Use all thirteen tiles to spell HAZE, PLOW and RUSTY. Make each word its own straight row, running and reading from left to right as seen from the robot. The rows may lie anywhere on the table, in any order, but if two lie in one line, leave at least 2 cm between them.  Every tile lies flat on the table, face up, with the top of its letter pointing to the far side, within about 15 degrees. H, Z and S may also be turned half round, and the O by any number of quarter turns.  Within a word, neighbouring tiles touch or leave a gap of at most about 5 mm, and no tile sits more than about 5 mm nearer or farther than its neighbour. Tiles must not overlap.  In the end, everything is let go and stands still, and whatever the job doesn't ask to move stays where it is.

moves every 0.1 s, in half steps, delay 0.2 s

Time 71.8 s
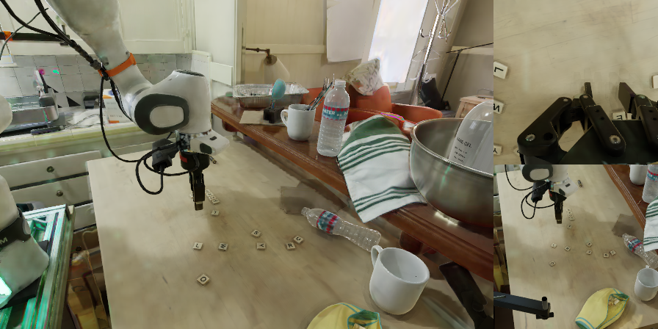C527 R470610399500600499477501597040e401459362

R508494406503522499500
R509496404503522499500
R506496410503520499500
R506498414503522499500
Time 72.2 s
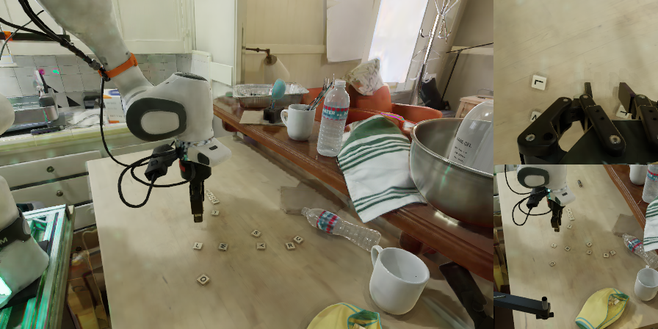C527 R473610387500600499489501599040e400459360

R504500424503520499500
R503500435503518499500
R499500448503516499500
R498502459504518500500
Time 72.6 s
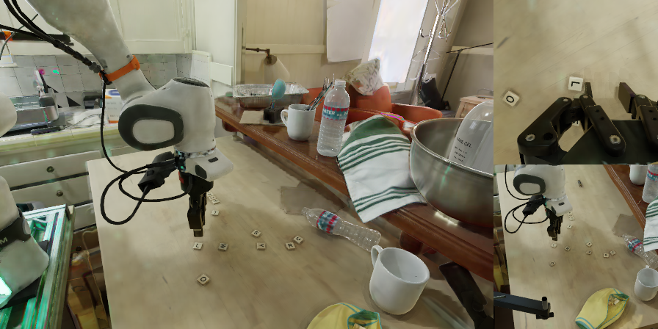C527 R475610376500600498500502600040e400459357

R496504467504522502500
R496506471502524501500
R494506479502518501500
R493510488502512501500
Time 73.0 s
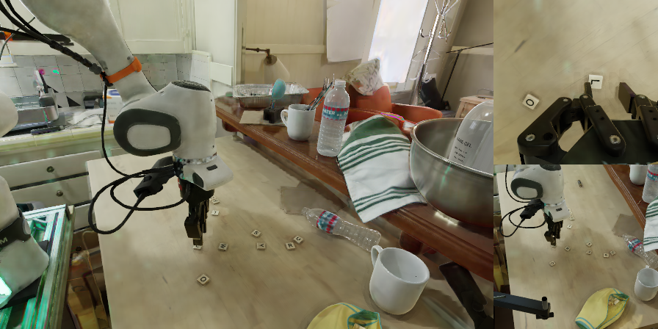C527 R476610370500600499509501600040e400459356

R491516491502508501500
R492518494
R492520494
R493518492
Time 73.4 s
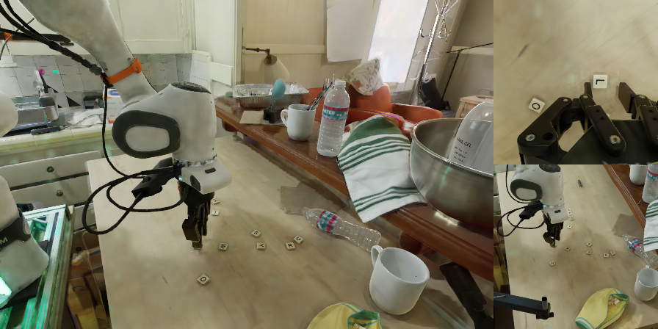C527 R476611370500600499513501599040e401459356

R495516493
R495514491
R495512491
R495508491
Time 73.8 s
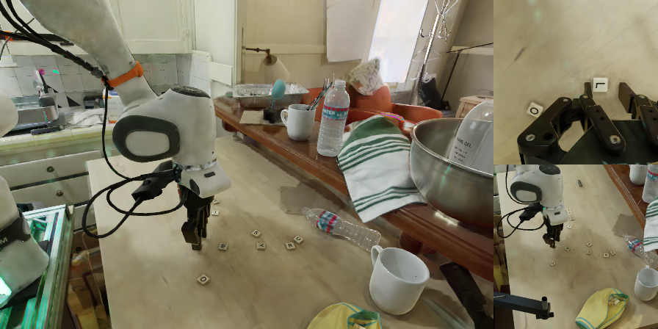C527 R476613370500600499514501599040e403459356

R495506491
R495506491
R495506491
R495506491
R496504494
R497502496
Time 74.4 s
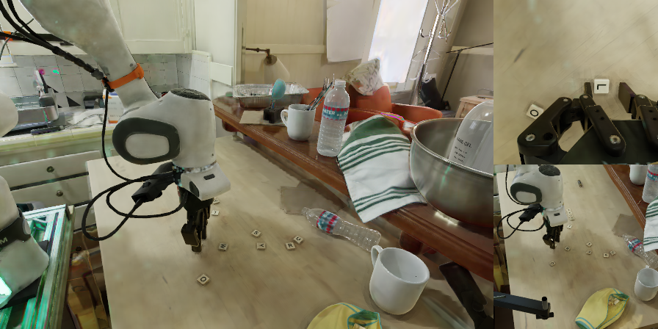C527 R475614369500600500514500599040e403460356

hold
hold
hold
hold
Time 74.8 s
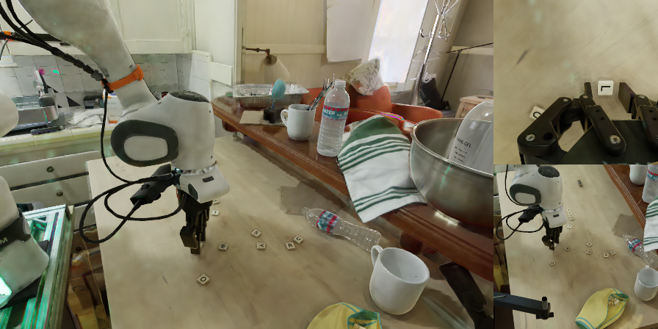C527 R475614368500600499515501599040e404460355

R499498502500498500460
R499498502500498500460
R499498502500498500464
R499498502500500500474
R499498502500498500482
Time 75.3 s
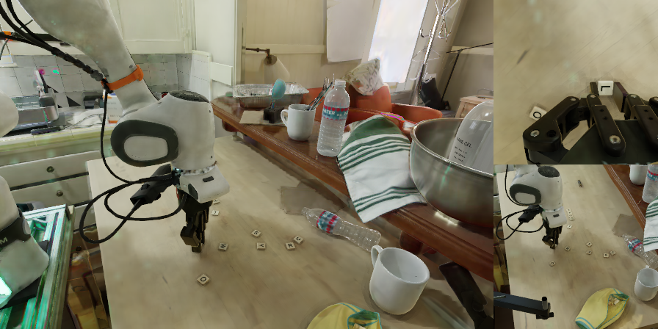C527 R475614368500600499514501599017e404460355

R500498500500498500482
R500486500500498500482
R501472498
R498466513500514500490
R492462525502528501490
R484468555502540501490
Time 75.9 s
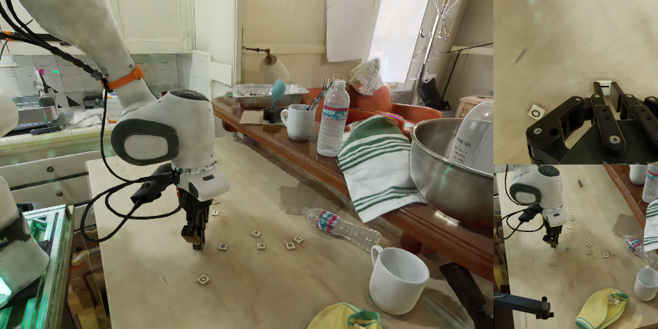C527 R476612369501600499516501599017e402459356

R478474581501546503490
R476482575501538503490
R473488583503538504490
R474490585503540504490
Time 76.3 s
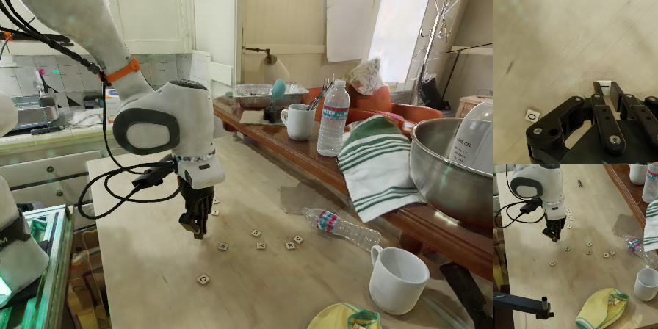C527 R475610377502600499532500595017e400458357

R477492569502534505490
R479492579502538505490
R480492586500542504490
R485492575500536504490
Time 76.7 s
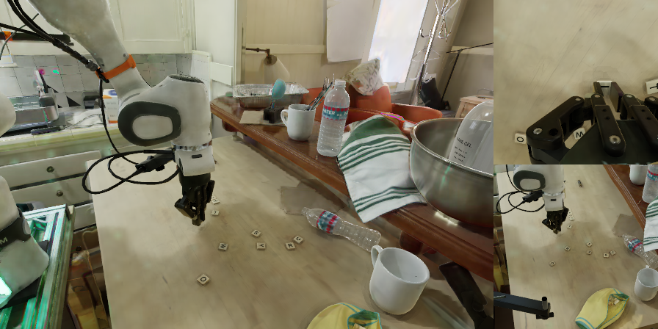C527 R472609387502600500547500588017e399458360

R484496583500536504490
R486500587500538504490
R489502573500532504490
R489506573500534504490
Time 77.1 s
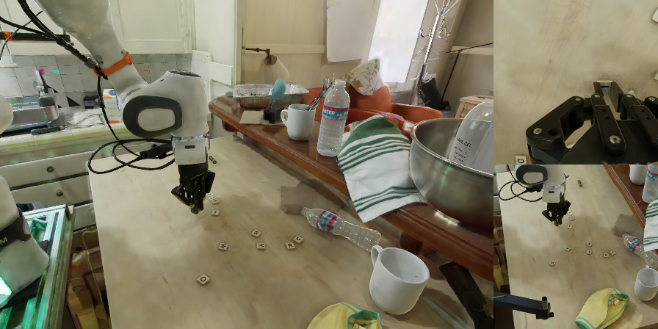C527 R470608399502600500563498578017e398458362

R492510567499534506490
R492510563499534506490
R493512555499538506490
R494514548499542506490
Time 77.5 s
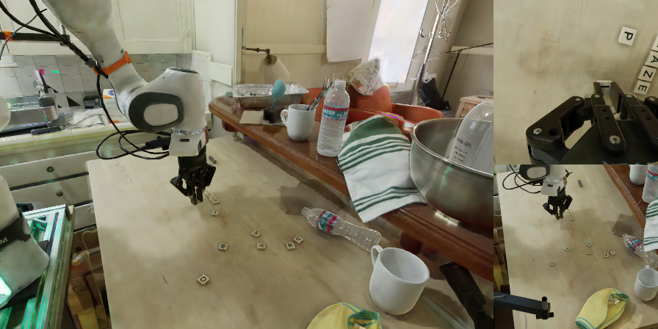C527 R468609409502600501576498565017e400459364

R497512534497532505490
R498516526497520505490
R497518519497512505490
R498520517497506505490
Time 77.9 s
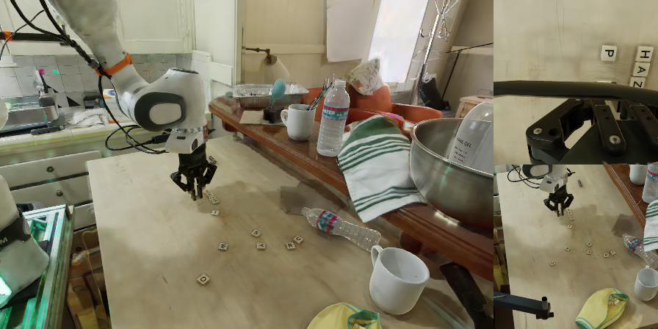C527 R467610413502600501584498554017e402460365

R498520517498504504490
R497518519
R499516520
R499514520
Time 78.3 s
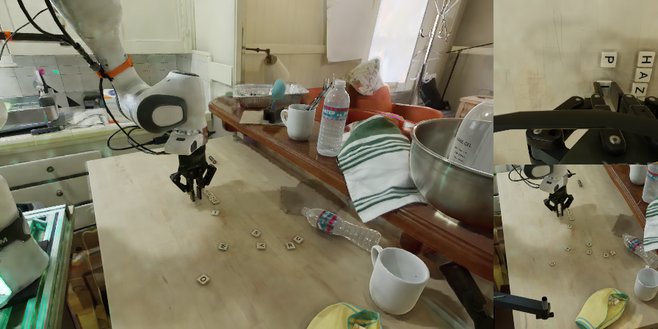C527 R465612414501600500585499553017e404461366

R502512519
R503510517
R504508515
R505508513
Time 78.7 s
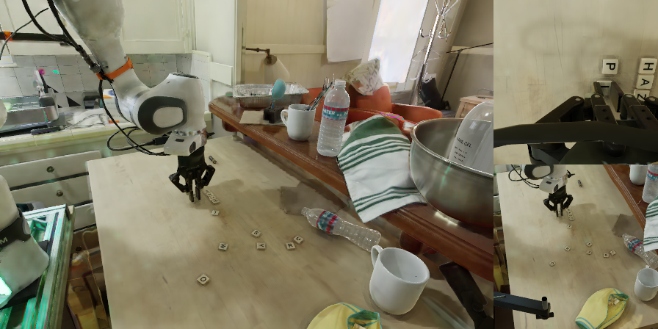C527 R465613415500600500585500553017e404461367

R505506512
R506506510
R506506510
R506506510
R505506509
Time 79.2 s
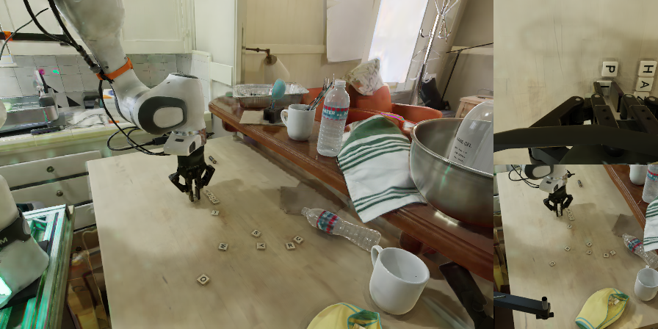C527 R465613416501600500585500553017e405461367

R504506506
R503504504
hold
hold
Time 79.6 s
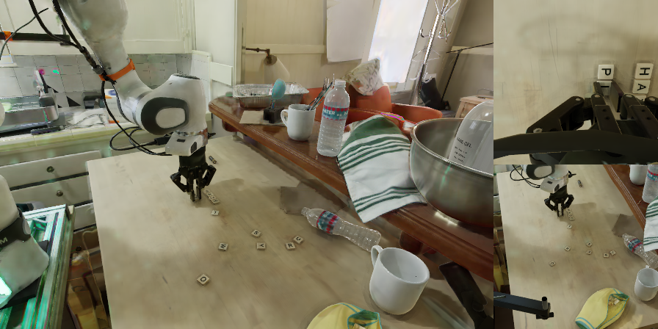C527 R465614417500600500585500552017e406462368

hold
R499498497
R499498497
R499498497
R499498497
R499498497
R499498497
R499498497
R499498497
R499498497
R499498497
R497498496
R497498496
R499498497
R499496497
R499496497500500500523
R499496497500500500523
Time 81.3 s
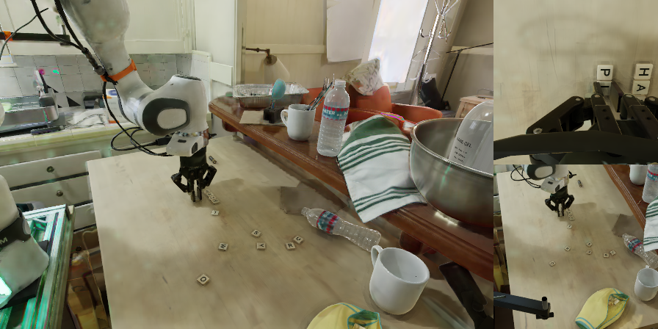C527 R465614417500600500586500552017e406462368

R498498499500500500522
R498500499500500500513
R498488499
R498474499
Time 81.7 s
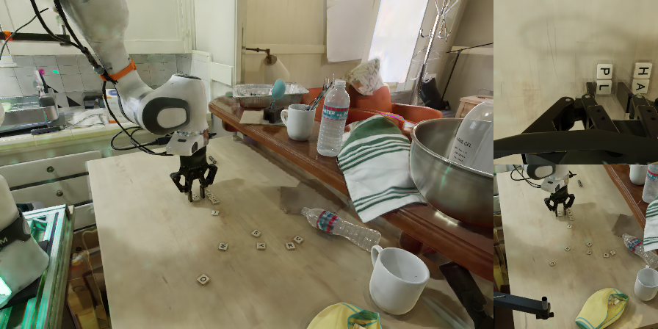C527 R466614417500600500586500552040e405462367

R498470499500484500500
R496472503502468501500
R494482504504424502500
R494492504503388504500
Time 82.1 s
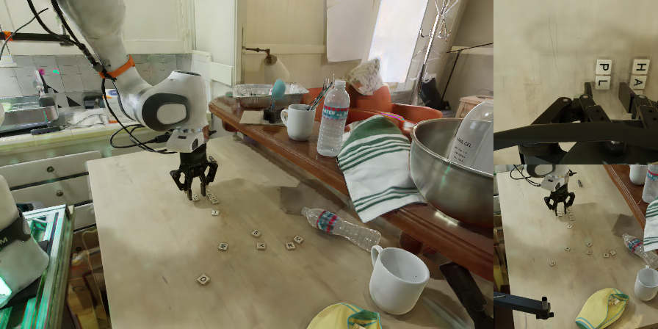C527 R466610417501600498580500560040e403461367

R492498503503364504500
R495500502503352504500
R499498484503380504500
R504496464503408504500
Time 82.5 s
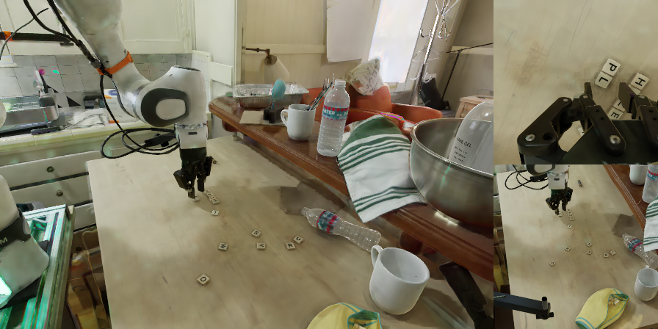C527 R466609416501600499528501596040e402460366

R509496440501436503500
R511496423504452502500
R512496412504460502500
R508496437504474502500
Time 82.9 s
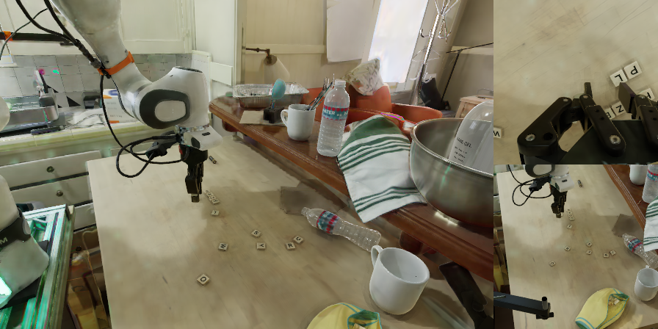C527 R468609407500600498493502600040e401460364

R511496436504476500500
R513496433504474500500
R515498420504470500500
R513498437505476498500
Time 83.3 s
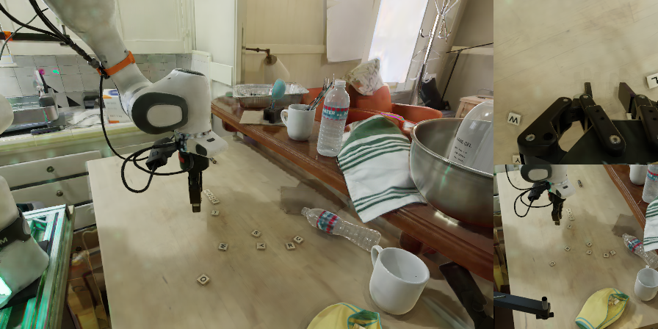C527 R470609396499600498481502598040e399459361

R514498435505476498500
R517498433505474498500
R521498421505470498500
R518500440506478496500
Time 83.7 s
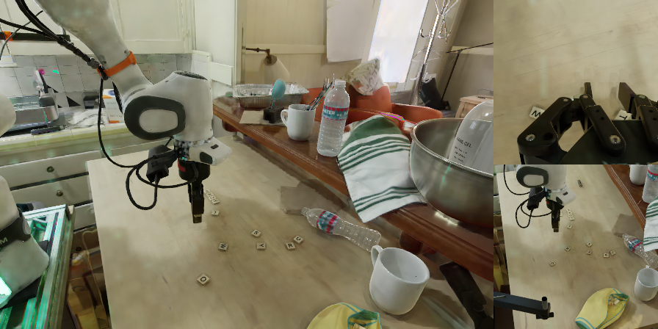C527 R471609386498600498470502595040e398458360

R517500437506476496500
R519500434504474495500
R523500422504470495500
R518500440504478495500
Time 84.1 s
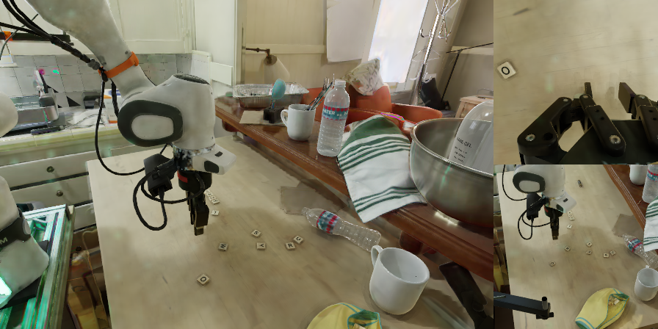C527 R474609374498600498457501591040e398458357

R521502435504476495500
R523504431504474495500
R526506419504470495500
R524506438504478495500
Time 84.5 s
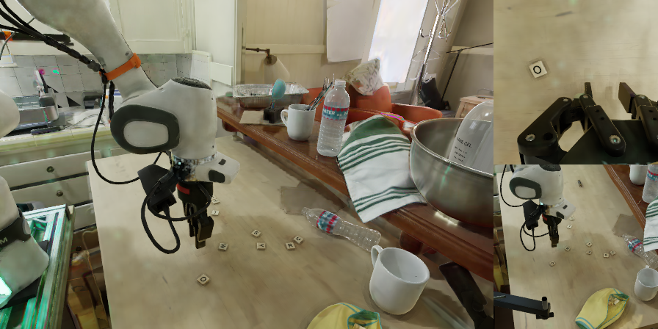C527 R475608365498600498449501586040e398458355

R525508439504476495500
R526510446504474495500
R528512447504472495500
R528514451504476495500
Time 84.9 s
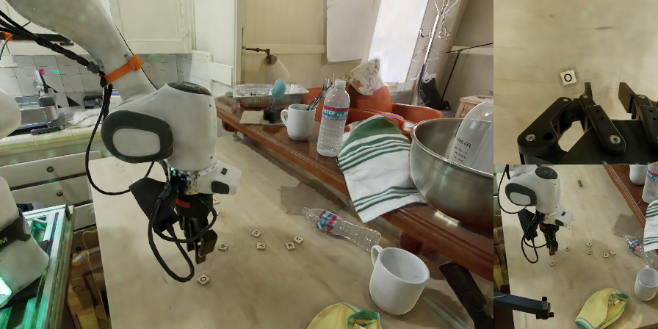C527 R476608354498600498439501579040e399458353

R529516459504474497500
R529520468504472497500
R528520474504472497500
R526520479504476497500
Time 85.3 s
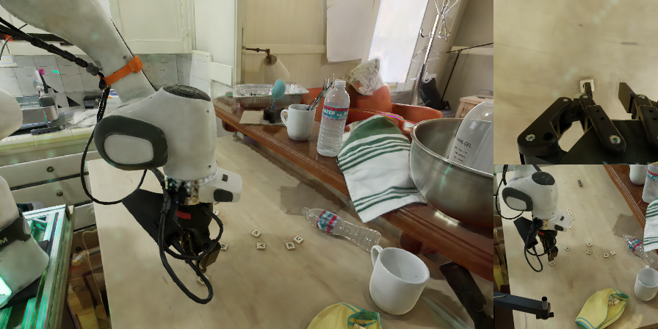C527 R478609347499600498429500570040e400458351

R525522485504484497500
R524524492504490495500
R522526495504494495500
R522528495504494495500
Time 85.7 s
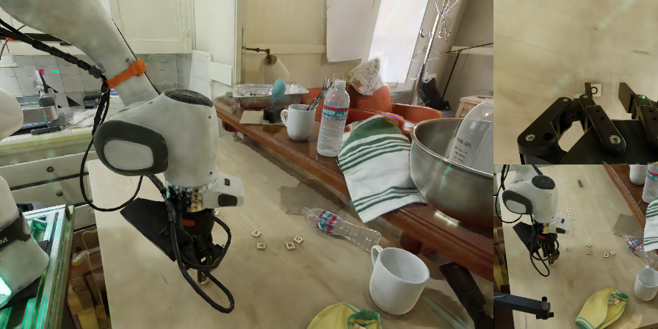C527 R478610345498600499424500565040e402459350

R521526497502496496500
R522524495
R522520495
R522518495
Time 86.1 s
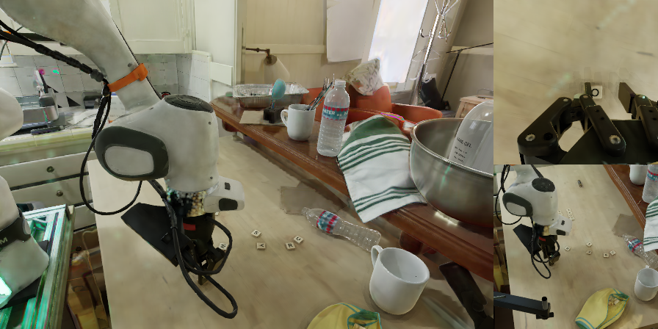C527 R478612345498600499424499565040e403459350

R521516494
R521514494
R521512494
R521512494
